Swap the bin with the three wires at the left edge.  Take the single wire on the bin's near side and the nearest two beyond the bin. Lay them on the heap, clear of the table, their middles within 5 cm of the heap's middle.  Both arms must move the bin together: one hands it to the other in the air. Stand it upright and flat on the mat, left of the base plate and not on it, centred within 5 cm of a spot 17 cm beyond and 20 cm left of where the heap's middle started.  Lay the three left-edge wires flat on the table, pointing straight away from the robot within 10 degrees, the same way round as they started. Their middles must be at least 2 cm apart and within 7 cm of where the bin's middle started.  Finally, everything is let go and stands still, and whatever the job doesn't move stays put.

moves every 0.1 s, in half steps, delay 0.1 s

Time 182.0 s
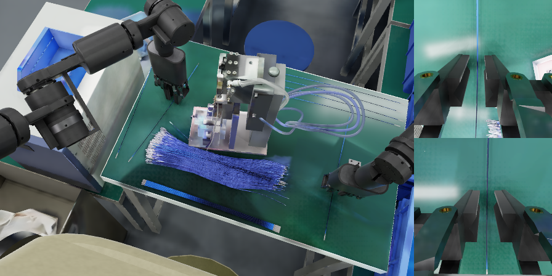C566 R578732319507598519595500469016e626655257 L473736388502600500587498451016e424645339

L500508500
L500508500
hold
hold
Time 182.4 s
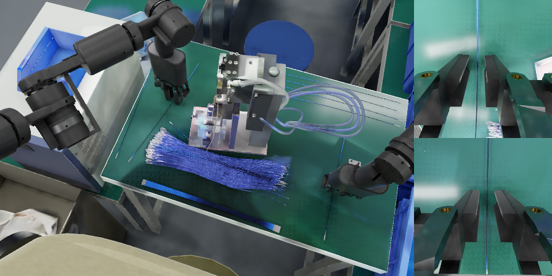C566 R578732319507598519595500469016e626655257 L473737388502600500587499451017e424645339

L500500500500502500483
L500500500500502500483
L501502497500500500492
hold
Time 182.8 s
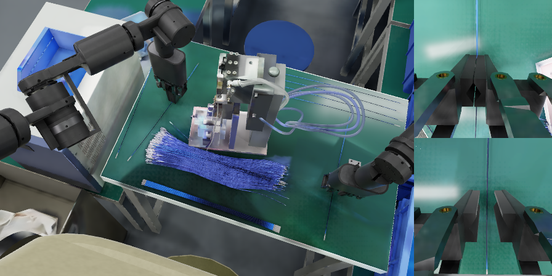C566 R578732319507598519595500469016e626655257 L473737388501600500587499450001e424645338

hold
hold
L500488500
L500476500
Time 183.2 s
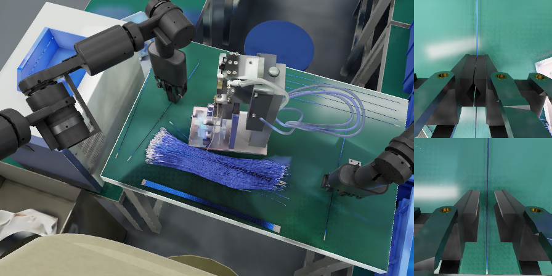C566 R578732319507598519595500469016e626655257 L473736388501600500586499450001e424645339

L500472500
L498476501e489486510
L498476501503500501499e491484509
L499472503
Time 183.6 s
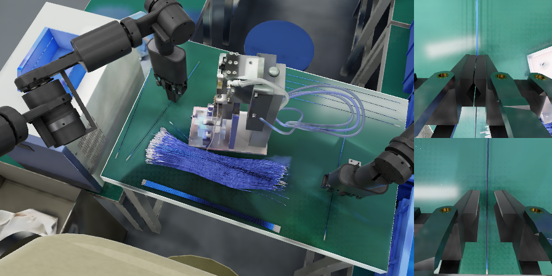C566 R578732319507598519595500469016e626655257 L473732387501600501587499450001e423644340

L498472501501500504499
L500480500
L503490501
hold
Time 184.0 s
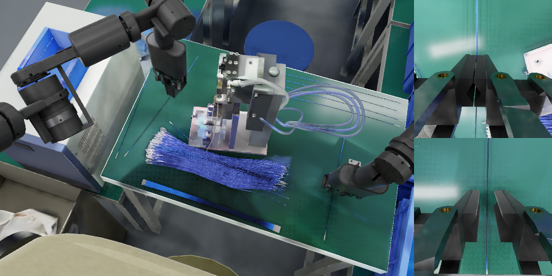C566 R578732319507598519595500469016e626655257 L473728388499600501587501450001e422642341

hold
hold
L499500498e496502501
L500500494500496500499e496506499
L503498491500490500499e497508499
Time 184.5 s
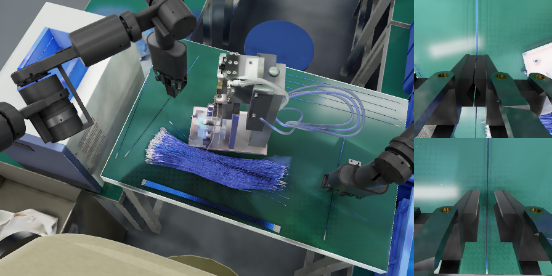C566 R578732319507598519595500469016e626655257 L474727387500600501587501451001e422642341

L503498484498486501499e499508498
L504500480499482503499e499510498
L504498475499478503499e497514497
L504498473499474503499e494518496
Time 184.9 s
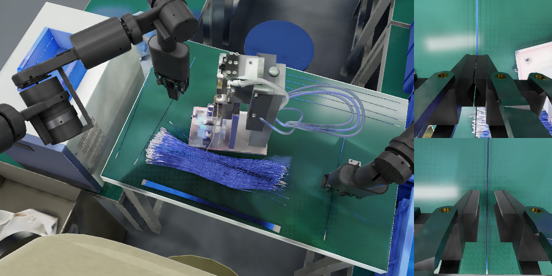C566 R578732319507598519595500469016e626655257 L475726383499600500593501464001e422644340

L503498470499472503499e494520496
L504496467501470502499e494522496
L501496466501468504499e494522496
L499496465499468504499e496520495
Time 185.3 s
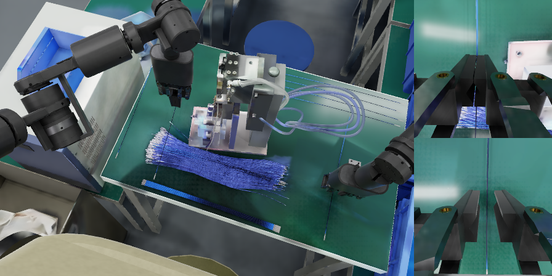C566 R578732319507598519595500469016e626655257 L476725376497600500599503488001e421648339

L501494464501466504499e496520493
L499494465501464504499e494522494
L497494465501466502499e494522494
L497494465503466501499e493522492
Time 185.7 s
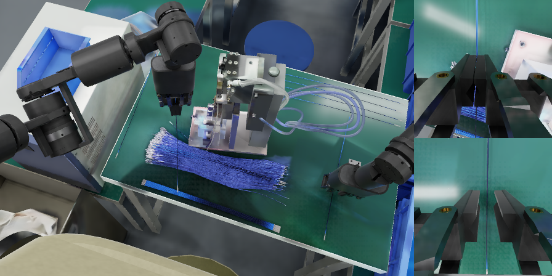C566 R578732319507598519595500469016e626655257 L476724369495600499599505512001e421651338

L495494466503468503499e493522492
L494494468503470503499e497518492
L493494473503470501499e496518493
L494494475503472501499e496516493
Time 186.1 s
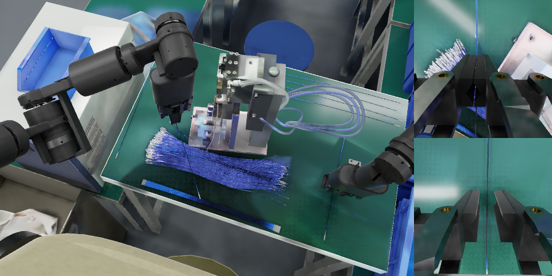C566 R578732319507598519595500469016e626655257 L475722362493600500592506539001e420656336

L492494477503476501499e498512494
L494496481503480501499e498512494
L495498485501484502499e499508496
L496498489501488502499e499506498
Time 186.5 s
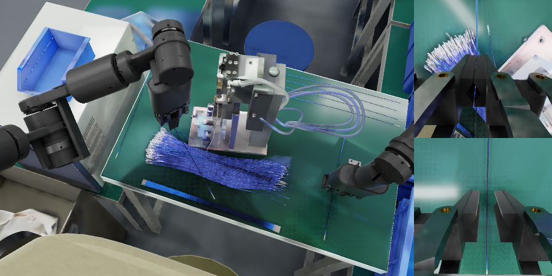C566 R578732319507598519595500469016e626655257 L474721358492600501584506554001e419659335

L498498494502494499499e497504499
Le497504499
hold
hold
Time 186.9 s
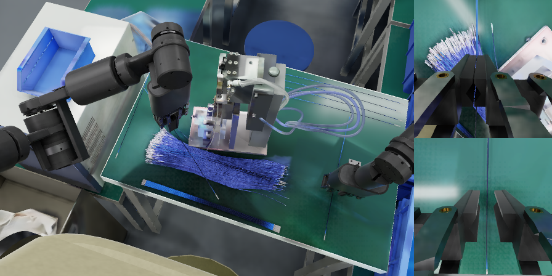C566 R578732319507598519595500469016e626655257 L474721357493600501583506556001e419660334

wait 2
L503500489500498500499e503504495
L512502460500492500499e509520484
L520502428501486497499e515538468
L525498410502482493499e515550457
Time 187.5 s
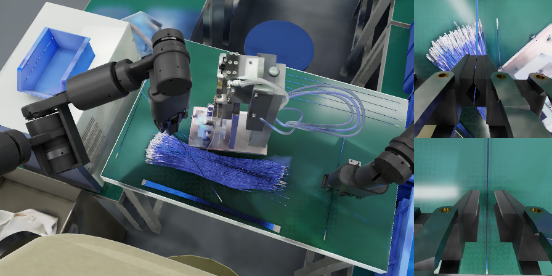C566 R578732319507598519595500469016e626655257 L475721352492600502579505561001e420662332

L523496406499480492499e516550454
L518494420499482492499e514540460
L510494448498490494499e508526472
L503498478e503510489
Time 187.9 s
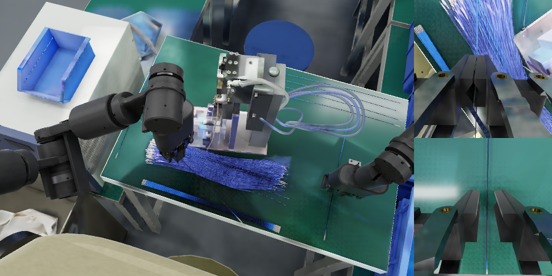C566 R578732319507598519595500469016e626655257 L480720334498600501570501571001e423671324

L501500496
hold
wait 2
R480498504500494500500e489502510
R426488512499474503500e460506532
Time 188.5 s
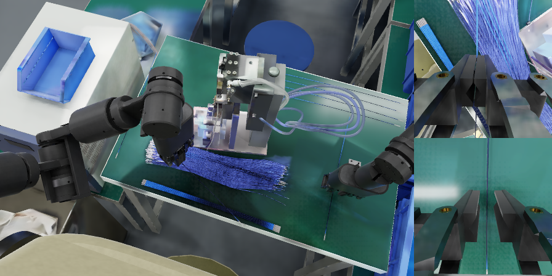C566 R578732319507598519595499469016e624655258 L480720333498600501570501571001e423672323

R358474518499450504500e425510554
R305460514503434508500e396510566
R277446502504424507500e377506566
R275436484504422507500e366498559
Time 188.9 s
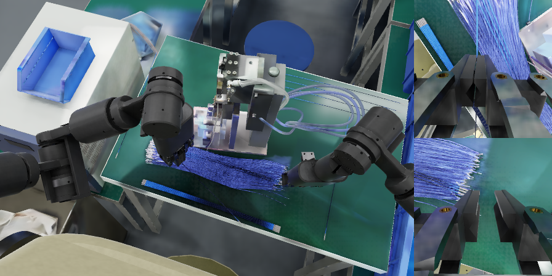C566 R540725321493598520599503517016e606656269 L480720333498600501570501571001e423672323

R296436469506428506500e374492546
R339444467506442506500e398490530
R401464476503464503500e435492515
R461486490501488502500e472496505
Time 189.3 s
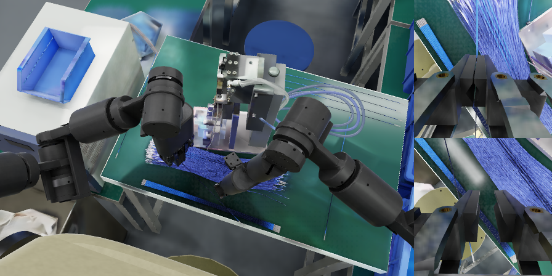C566 R506713315481596518582506557016e586655277 L480720333498600501570501571001e423672323

R493496498
hold
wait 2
R485508499501488496500e481490506
R458520499499466485500e446472516
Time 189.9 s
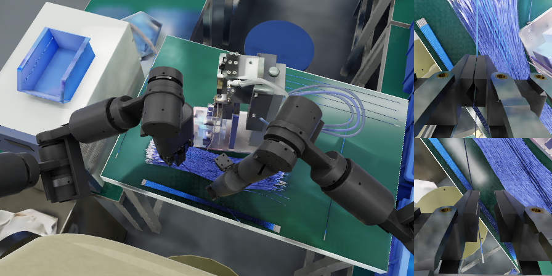C566 R506714316482597517581505559016e581654278 L480720333498600501570501571001e423672323

R451520499499464484500e436468517
R472506499500484494500e466482507
R493500498
hold
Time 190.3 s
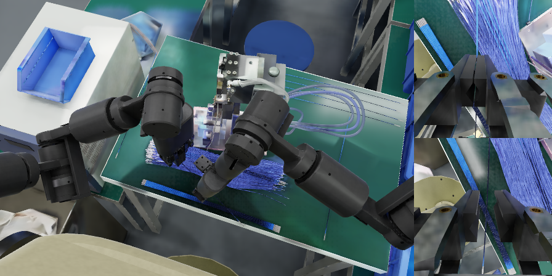C566 R498716315485598514570500572016e574650280 L480720333498600501570501571001e423672323

hold
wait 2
R500514500500502500500e497506497
R500540500500506500500e497520491
R500546500500508500500e497522491
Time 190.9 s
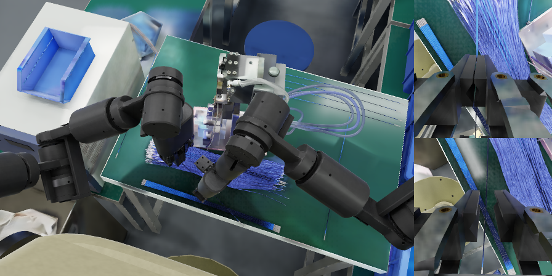C566 R498717315485598515571500571016e574651280 L480720333498600501570501571001e423672323

R500526500e498512494
R500506500
hold
hold
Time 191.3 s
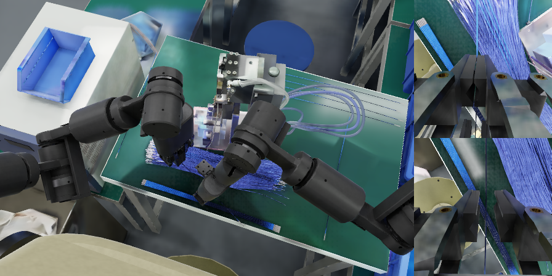C566 R498722315486598515573500569016e574654279 L480720333498600501570501571001e423672323

hold
R500500500499500498484
R500500500499500498484
R500500500500498500492
hold
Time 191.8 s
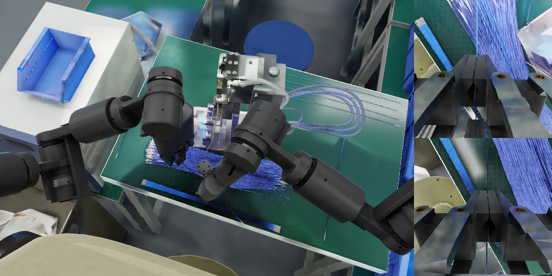C566 R499723315486598515572500569001e574654279 L480720334499600501570500572001e423672323

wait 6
L500500500500500500514
L500500500500500500509
L500500500500500500507
hold
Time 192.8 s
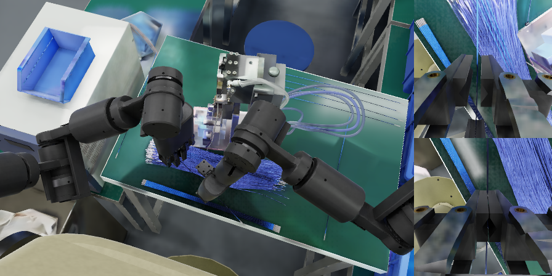C566 R499723315486598515572500569001e574654279 L480720334498600501570500572010e423672323

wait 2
L500488500500500500508
L500476500500500500508
L502478499500500500507
L502476499
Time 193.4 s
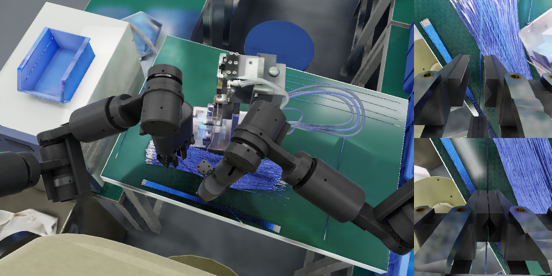C566 R499723315486598515572500569001e574654279 L479718333498600500570501571016e424671324

L500472500e500478519
L501482502e492480521
L499494503
hold
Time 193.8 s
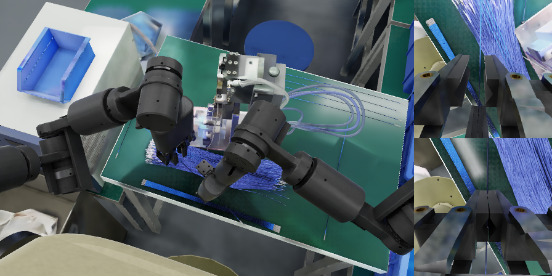C566 R499723315486598515572500569001e575654279 L480713333498600500570501571016e425668326

hold
hold
R516496491497502499499e511498501
R560484465490504495499e543492503
R619470433480504490499e580484501
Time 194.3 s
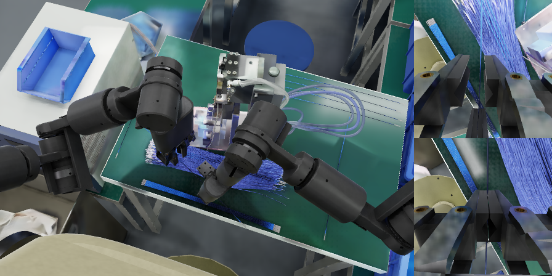C566 R504722311488599512573501568001e580652278 L480713333498600500570501571016e425668326

R669454406473504484499e610474495
R702440384473504475499e622464487
R714430378475502470499e623458478
R702430384480498471499e611460472
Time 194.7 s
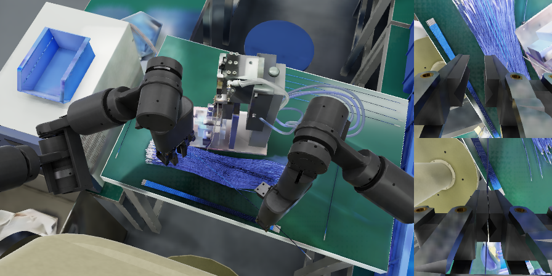C566 R538711291502600494575502566001e598648277 L480713333498600500570501571016e425668326

R667440406485498473499e587466471
R605462442490498482499e554478480
R539486479496500495499e522490491
R507498496
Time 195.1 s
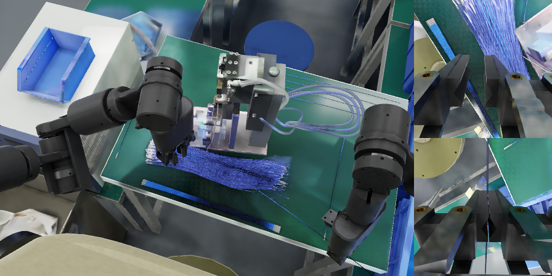C566 R567701274517597484574498567001e614642272 L480713333498600500570501571016e425668326

hold
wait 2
R497510509503508501499e505504496
R492536534513532506499e520516483
R496566569523562511499e538530462
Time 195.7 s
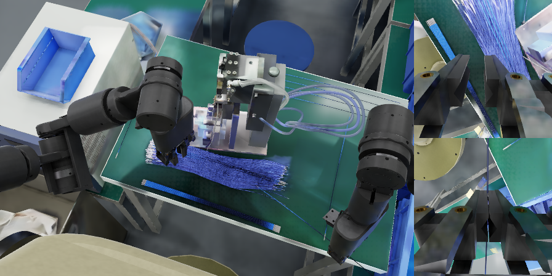C566 R566703278513598488581496559001e617643269 L480713333498600500570501571016e425668326

R511586597527582512499e550540448
R540596615533590510499e553540438
R573594617536586507499e554538429
R593582602533576504499e549530431
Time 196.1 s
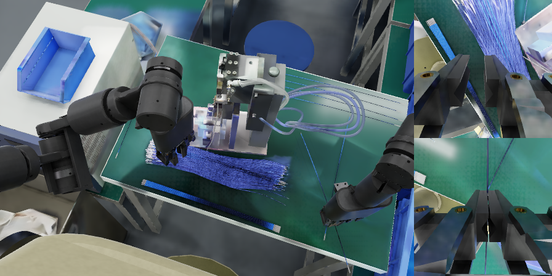C566 R573723301503600507600497497001e627650259 L480713333498600500570501571016e425668326

R589562578528558501499e536522444
R563536544516534499499e522512465
R526514515506512498499e508504487
R505502503
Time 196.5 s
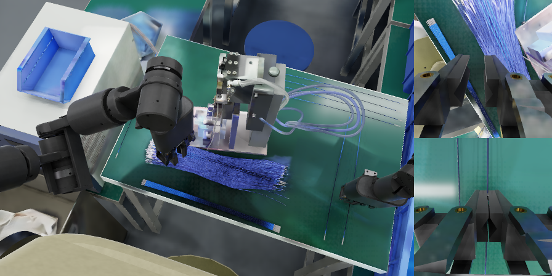C566 R586732312507598519595499469001e633654250 L480713333498600500570501571016e425668326

hold
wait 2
R500508500
R500516500
R500518500
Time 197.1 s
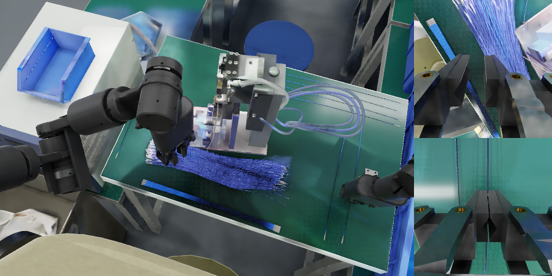C566 R586732313507598520595499468001e633654250 L480713333498600500570501571016e425668326

R500516500
R500514500
R500514500
R499512498
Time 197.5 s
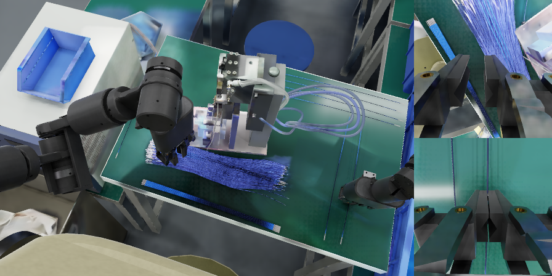C566 R587735313507598520595499468001e632655249 L480713333498600500570501571016e425668326

R499506498
hold
R501500502500500500514
R501500502500500500510
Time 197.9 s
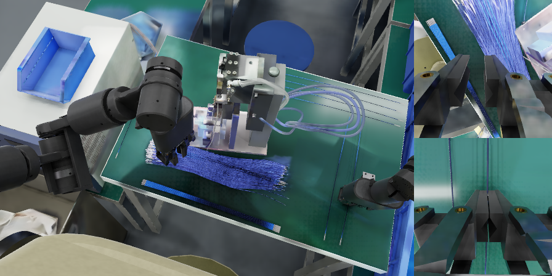C566 R587737313507598520595499468002e632656249 L480713333498600500570501571016e425668326

R500500500500500500509
hold
hold
hold
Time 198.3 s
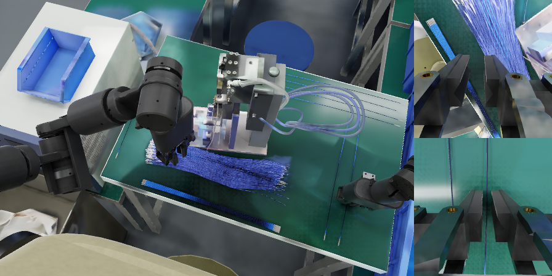C566 R587737313507598519595499468010e632656249 L480713333498600500570501571016e425668326

R500488500500500500508
R500476500500500500508
R500474500500500500506
R501476502
R500486500e508482504
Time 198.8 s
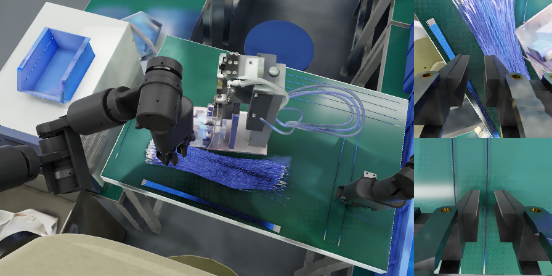C566 R587734312508598519595499468016e633654250 L480713333498600500570501571016e425668326

R500496500e505486503
hold
hold
hold
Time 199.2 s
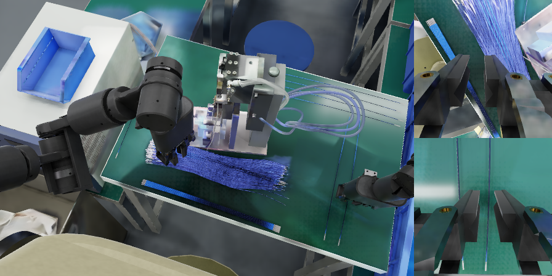C566 R586732312507598519595499469016e633653250 L480713333498600500570501571016e424667327

L492508515e489500506
L469526552497502503500e463498521
L439542594495504504500e434492537
L419544618494502502500e417488542
L419536611e422484537
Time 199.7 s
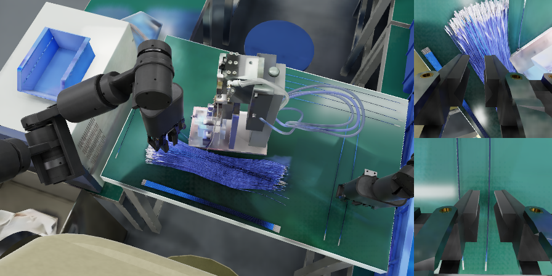C566 R586732312507598519595499469016e633653250 L471719346497600498572504569016e416667331

L443522576498500501500e449488523
L477508531e478494509
L496500506
hold
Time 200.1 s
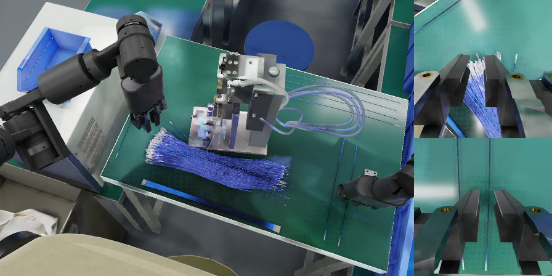C566 R586732312507598519595499469016e633653250 L461724359496600496572506569016e406664336

hold
hold
L500502500499502498500e497502499
L497504505499506498500e494502500
L495506510502514499500e492498503
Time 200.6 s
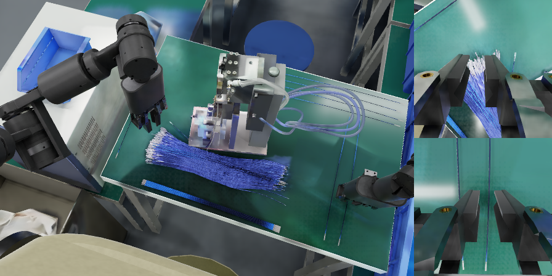C566 R586732312507598519595499469016e633653250 L461723359497600496574505567016e405664336

L492508513501522497500e489498504
L487510519499528498500e485498505
L485514524499530498500e485496505
L484514527501534497500e481496506
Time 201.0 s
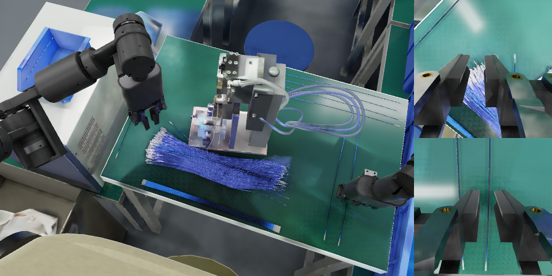C566 R586732312507598519595499469016e633653250 L459726362497600497585504553016e403664337

L480514530501538497500e479496507
L479516532501540497500e477494508
L477516533501540496500e477494508
L477514533501540497500e477494506
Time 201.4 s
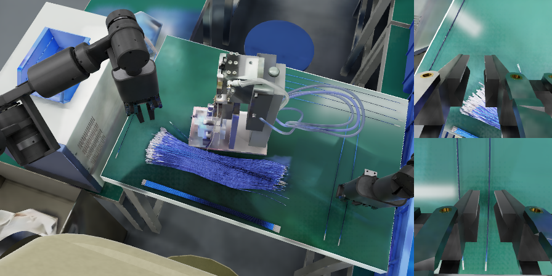C566 R586732312507598519595499469016e633653250 L455729369498600498597502526016e399663338

L477514531501538497500e479494507
L477514531501538497500e478494505
L477512531503534497500e478494505
L478510528503530497500e480496504
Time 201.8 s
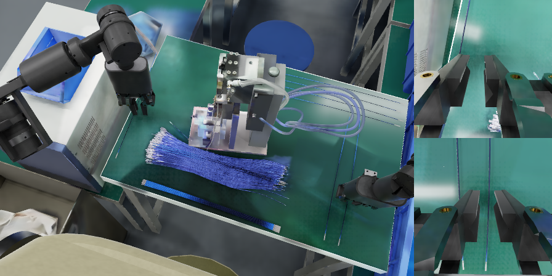C566 R586732312507598519595499469016e633653250 L450732376500600499600500493016e394661339

L480508523502528499500e484496503
L483506518502522499500e489494504
L488504515502516499500e490496501
L492504509500510500500e496498501
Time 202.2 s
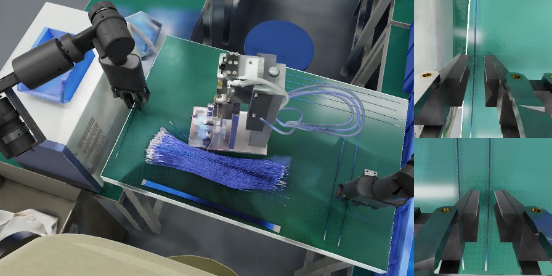C566 R586732312507598519595499469016e633653250 L446733380501600500597499476016e392660340

L499502503e498500501
hold
hold
hold
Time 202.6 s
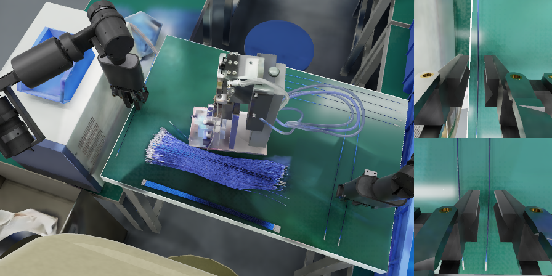C566 R586732312507598519595499469016e633653250 L446734381501600500597499474016e391660340

hold
L502502499500500500496
L502504499
L502506499
L502506499
L502504499
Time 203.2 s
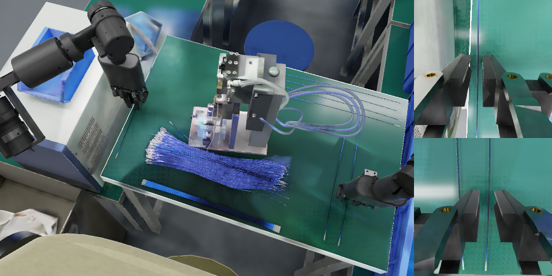C566 R586732312507598519595499469016e633653250 L446734381501600500597499475012e391660340

L499504498
L501504497
hold
L500504500
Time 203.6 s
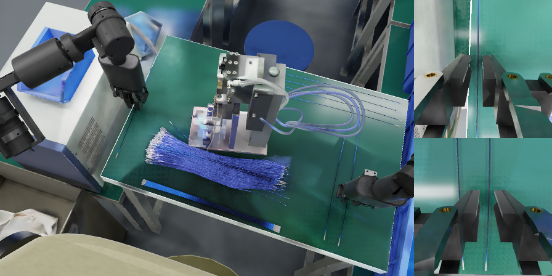C566 R586732312507598519595499469016e633653250 L446734381501600500597499475012e391660340

L500506500
L500506500
L500504500
L500504500
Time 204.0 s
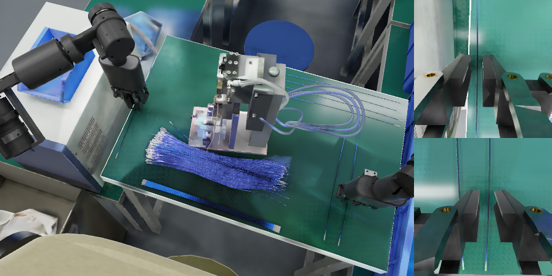C566 R586732312507598519595499469016e633653250 L446735381501600500597499475012e391661340

hold
hold
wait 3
L500504500
L501506502
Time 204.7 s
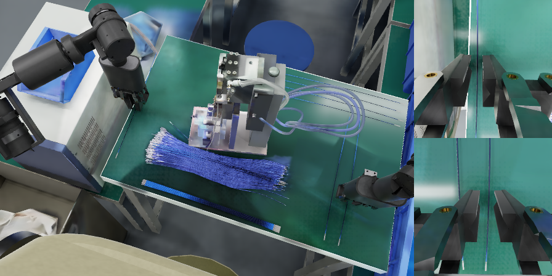C566 R586732312507598519595499469016e633653250 L446736381501600500597499475012e391661340

L500506500
L500506500
L500506500
L500506500
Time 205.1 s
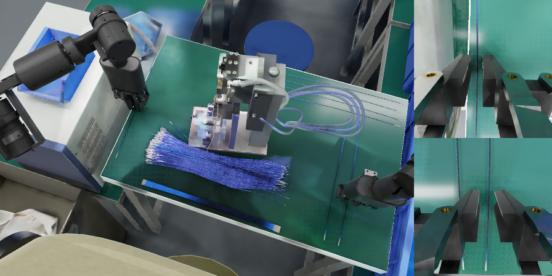C566 R586732312507598519595499469016e633653250 L446737381501600500597499475012e392661339

hold
hold
L500500500500500500488
L500502500500500500488
